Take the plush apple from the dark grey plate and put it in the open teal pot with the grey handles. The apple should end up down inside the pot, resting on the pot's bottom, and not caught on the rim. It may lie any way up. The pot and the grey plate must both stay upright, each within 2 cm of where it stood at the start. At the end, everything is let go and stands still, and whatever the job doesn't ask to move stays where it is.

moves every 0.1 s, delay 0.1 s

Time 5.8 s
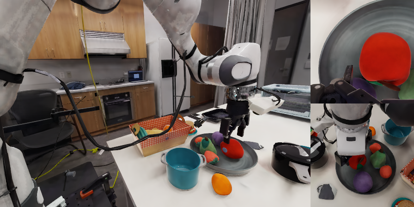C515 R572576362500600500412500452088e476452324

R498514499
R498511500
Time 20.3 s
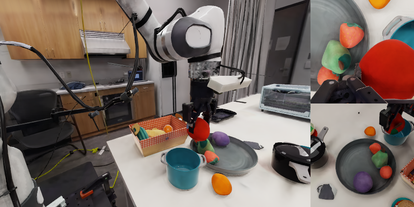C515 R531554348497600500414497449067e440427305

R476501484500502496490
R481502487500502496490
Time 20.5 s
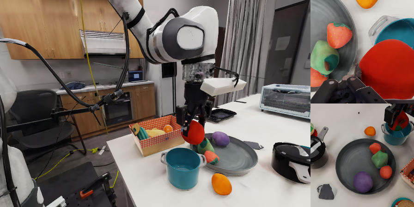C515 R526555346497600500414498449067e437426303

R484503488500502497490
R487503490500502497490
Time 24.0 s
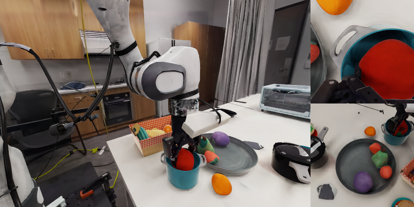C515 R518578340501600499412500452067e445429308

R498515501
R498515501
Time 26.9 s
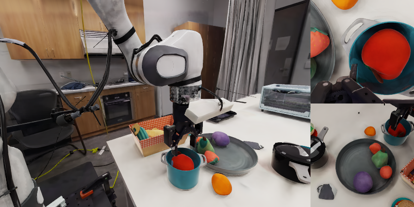C515 R519563342500600502414501450077e435426302

R493465494
R492486493
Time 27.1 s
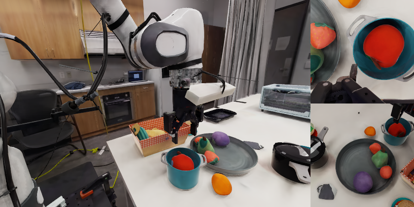C515 R519554342501600503414503450077e429425298

R493497493497502501500
R493501493497502501500
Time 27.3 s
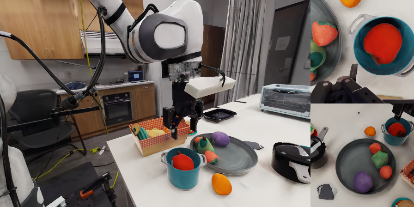C515 R519554342502600503414503450077e428425298

R494501493497502501500
R495500495
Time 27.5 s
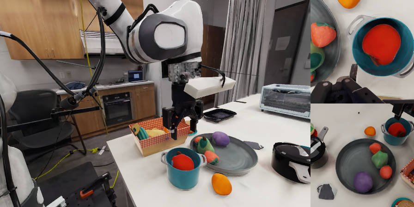C515 R519554341501600501413501450077e428425298

R496499497
R498498499
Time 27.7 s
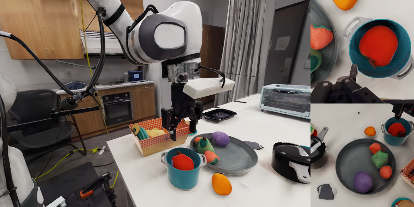C515 R518554341500600500413500451077e428425298

R498498500
R499498500
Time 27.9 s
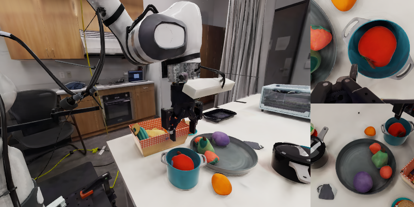C515 R518554341500600500413500451077e428425297

hold
hold
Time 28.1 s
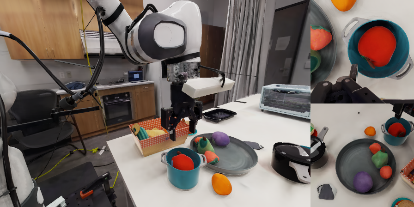C515 R518554340501600500413500451077e427425297

hold
hold
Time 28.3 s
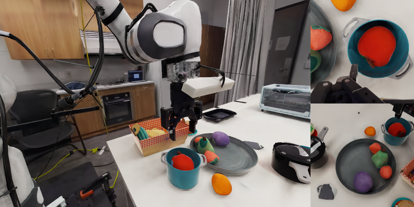C515 R518554340501600500413501451077e427425297

hold
hold
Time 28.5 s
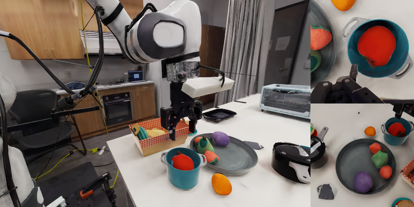C515 R518554341501600500413501451077e427425297

hold
hold
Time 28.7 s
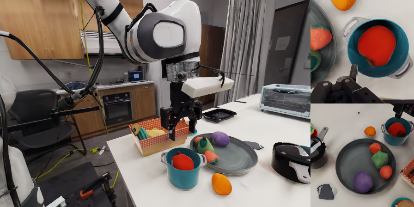C515 R517554341501600500413501451077e427425297

hold
hold
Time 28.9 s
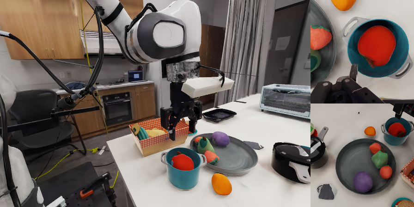C515 R518554341501600500413501451077e427425297

hold
hold
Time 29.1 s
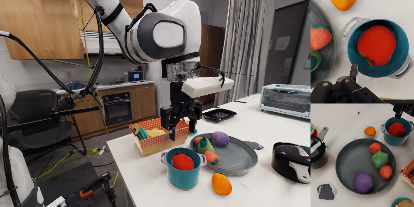C515 R518554341501600500413501451077e427425297

hold
hold
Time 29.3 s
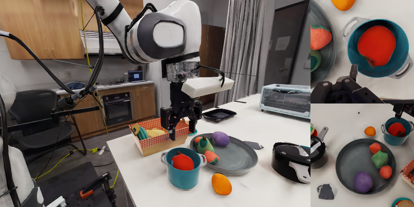C515 R518554341501600500413501451077e427425297

hold
hold
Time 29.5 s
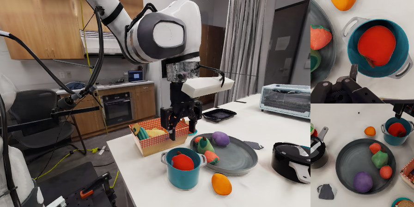C515 R518554341501600500413501451077e427425297

hold
hold
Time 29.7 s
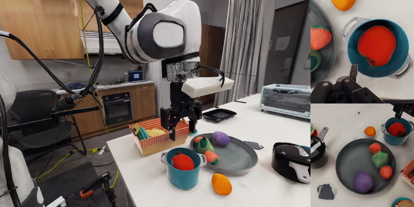C515 R518554341501600500413501451077e427425297

done
